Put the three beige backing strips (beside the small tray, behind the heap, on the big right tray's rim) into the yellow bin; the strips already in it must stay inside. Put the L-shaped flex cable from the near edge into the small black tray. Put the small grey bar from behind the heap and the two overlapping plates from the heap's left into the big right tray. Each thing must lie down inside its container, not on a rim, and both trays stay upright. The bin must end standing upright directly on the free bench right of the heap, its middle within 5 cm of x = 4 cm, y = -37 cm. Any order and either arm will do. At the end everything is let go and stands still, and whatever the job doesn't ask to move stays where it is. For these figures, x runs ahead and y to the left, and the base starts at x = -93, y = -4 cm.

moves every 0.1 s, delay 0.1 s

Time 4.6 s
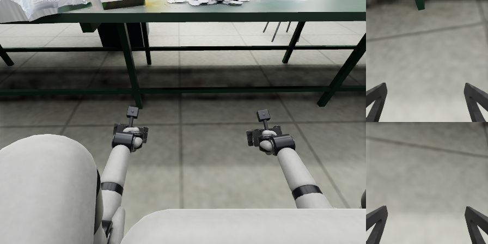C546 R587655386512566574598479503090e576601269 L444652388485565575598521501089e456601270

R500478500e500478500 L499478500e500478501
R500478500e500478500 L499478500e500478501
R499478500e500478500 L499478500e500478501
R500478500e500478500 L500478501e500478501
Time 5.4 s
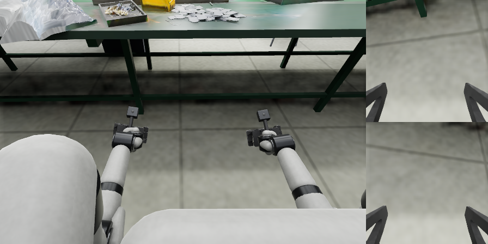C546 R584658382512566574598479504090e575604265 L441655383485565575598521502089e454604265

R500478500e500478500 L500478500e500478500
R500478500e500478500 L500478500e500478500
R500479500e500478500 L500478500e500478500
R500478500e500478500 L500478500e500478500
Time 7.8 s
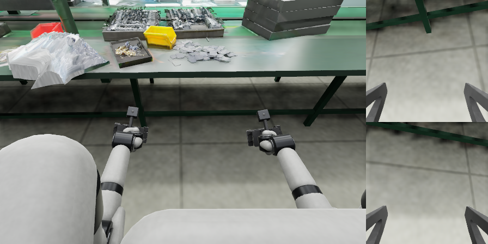C545 R587654383512566574598479503090e577600266 L444651384485565575598521501089e457600266

R500478500e500478500 L500478500e500478500
R500478500e500478500 L500478500e500478500
R499478500e500478500 L500478500e500478500
R500478500e500478500 L500478500e500478500
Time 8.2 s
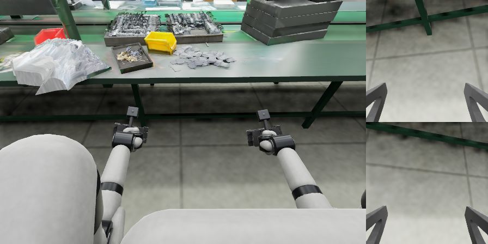C546 R581657381511566574598479504090e572603264 L438654381484565575598521502089e452603264

R500478500e500478500 L500478500e500478500
R500479500e500478500 L500478500e500478500
R500478500e500478500 L500478500e500478500
R499478500e500478500 L500478500e500478500
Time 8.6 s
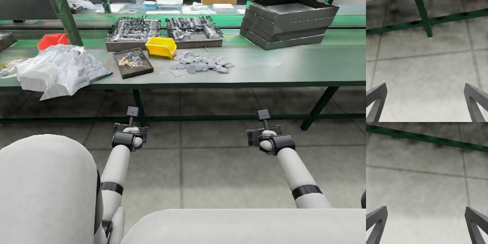C545 R586656386512566574598479503089e576602269 L443653388485565575598521501089e456602270

R499478500e500478500 L500478500e500478500
R500478500e500478500 L500478500e500478500
R500478500e500478500 L500478500e500478500
R500479500e500478500 L500478500e500478500
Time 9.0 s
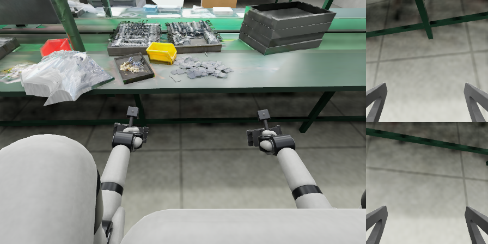C546 R588656382512566574598479503089e577602265 L445653384485565575598521501089e457602267

R500478500e500478500 L500478500e500478500
R500478500e500478500 L500478500e500478500
R500478500e500478500 L500478500e500478500
R500478500e500478500 L500478500e500478500
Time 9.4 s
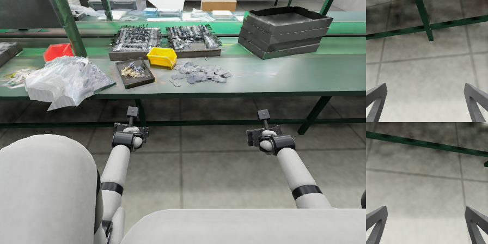C546 R587657386511566574598479504089e578603269 L444654386484565575598521502089e458603269

R500484500e500484500 L500484500e500484500
R500492500e500491500 L500491500e500491500
R500497500e500496500 L500497500e500496500
Re500498500 Le500498500
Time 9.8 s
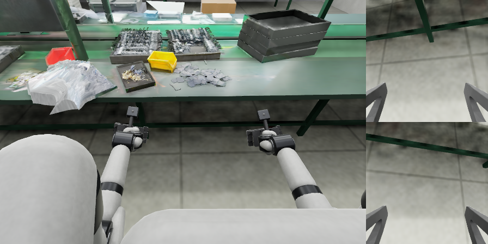C546 R584655385512566574598479504089e575601268 L441652386485564575598521502089e455601268

Re500498500 Le501498500
Re500498500 Le501498500
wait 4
R497493498499494497460 L503491491497505502460
R495488496497488495460 L506484481494510504460
R493480491495478491460 L510473466490519507460
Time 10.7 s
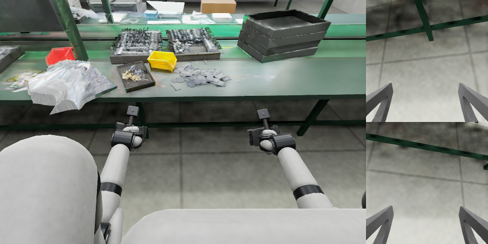C546 R583653385508566574597478508066e578600267 L442649384486566574597523498065e451600266

R494476488493472487475 L512471452486525509463
R494472487494470484491 L513468445484528511479
R494471488494470484500 L513469444484528512493
R492469489494469484500 L517471443484528511500
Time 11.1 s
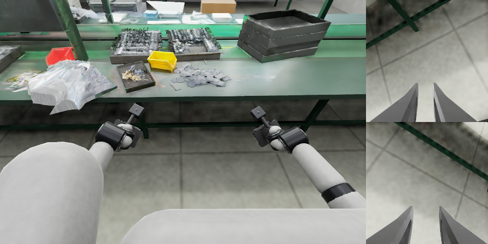C546 R577646380491573568582467546030e593592264 L449636366501578563587530461017e432592257

R492469489494469484500 L517472442484528511500
R491468490495469485500 L518474441483528512500
R489469490495469485500 L518475441483528512500
R488471489494469485500 L513471445486528513500
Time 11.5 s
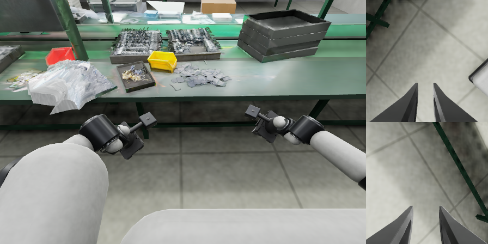C546 R571636374478581554547460579030e608575267 L460627342513591539561524424017e413567255

R487471489494469485500 L508462451489527514500e498390514
R486471490495469485500 L514460453489529513500e510415504
R484472490495469486500 L522462446486531512500e515431500
R482474489495469486500 L521466453488529511500e516446499
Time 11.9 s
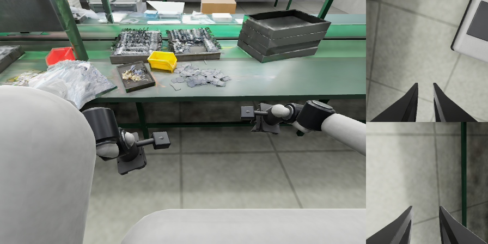C546 R564626368474590535500464593030e613561271 L467619319510598515528512405017e410532261

R482475489495469486500 L521471460491526510500e516458501
R482476489495469486500 L518478478496518506500
R480477490495469486500 L512485492499512504500
R478480490494470487500 L507494495499506502500
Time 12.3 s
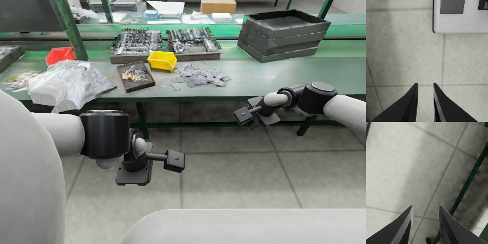C546 R557619362479596519459474587030e613554275 L472610305501600501500501400017e414517261

R476481490494470487500 L505499496498503500500
R479483492495473488500 L502499501e506489503
R480485493496476490500 L502499500e507487503
R486490496498483493500e489483517 L502497503
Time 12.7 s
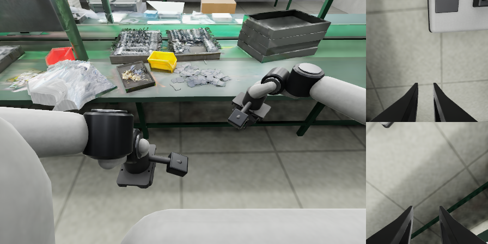C546 R548612357492600504423491563030e608552283 L474610303500600498495498400017e416515262

R491493499499489495500e491479513 L502497505
R497493503500495498500
R498492505 L501500498e504492501
R499497502 L501500498e504493501
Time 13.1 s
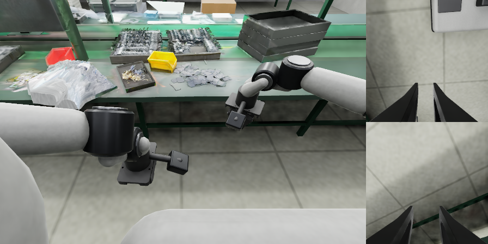C546 R544610354500600499413500549030e605547288 L474609303500600499494499400017e417514262

R499499502 L500499502
R499499502 L499499502
R499499502
R499498501
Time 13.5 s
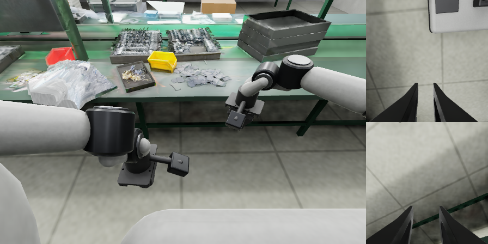C546 R544610355500600499413500549030e605546288 L474609303500600499494499400017e417513263

R499498501
R500498501
hold
hold
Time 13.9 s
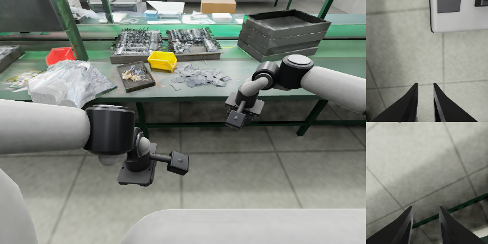C546 R544610355500600499413500548030e605546288 L474609304500600499494499400017e418512263

B505500501
B510501501
B515501500
B518501500
B519502500
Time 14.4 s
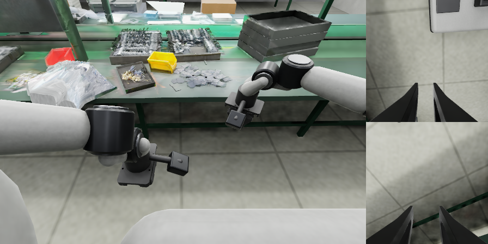C546 R547610354499600499413500549030e607547287 L477610303500600499494499400017e420513263

B519502500
B519503500
B519503500
B519502500
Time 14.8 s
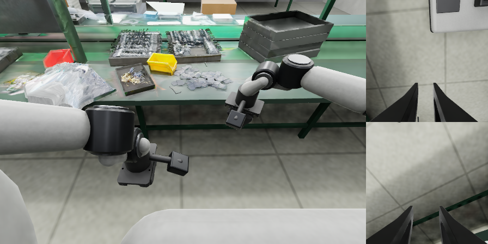C546 R545615355499600499413500549030e605551288 L475614304500600499493499400017e418517264

B519502500
B519502500
B519502500
B519503500
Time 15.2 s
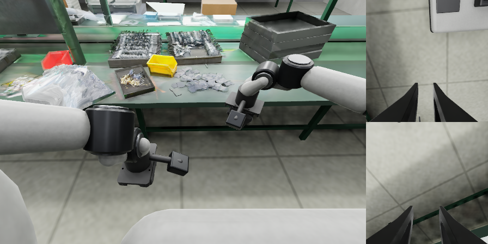C546 R545611356499600499413500549030e605548289 L475610305500600499493499400017e418513265

B519503500
B519503500
B519502500
B519502500
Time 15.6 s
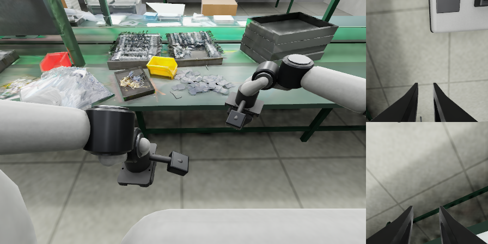C546 R546612356499600499413500549030e606549289 L475611306500600499493499400017e419514266

B519502500
B520502500
B520503500
B520503500
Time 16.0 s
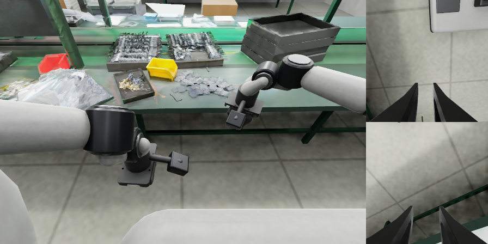C546 R544610357499600499413500550030e604547290 L474609307500600499493499400017e417512267

B519503500
B519502500
B519502500
B519502500
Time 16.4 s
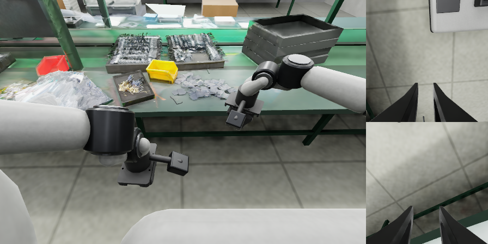C546 R545608358499600499413500549030e605545291 L474608307500600499493499400017e418511267

B519502500
B519503500
B519503500
B519503500
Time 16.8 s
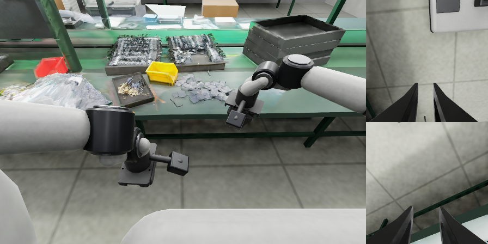C546 R548612355499600499413500550030e607548287 L477611304500600499493499400017e420514264

B519502500
B519502500
B519502500
B519502500
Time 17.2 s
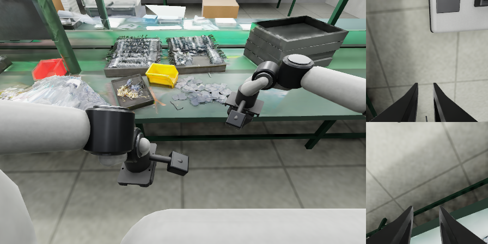C546 R545612355499600499413500549030e605549288 L475612304500600499493499400017e418515264

B519503500
B520503500
B520503500
B520502500
